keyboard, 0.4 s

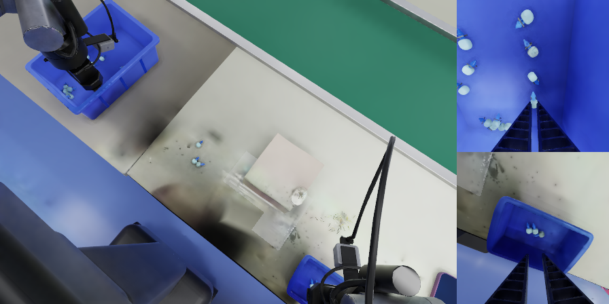R 214 691 -122, 0 100 0, 99 0 -15, 22. L -373 743 404, 0 100 0, 73 0 -68, 9. Camera 772, 0 96 28, 100 0 0

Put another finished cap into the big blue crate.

L> d1 x3
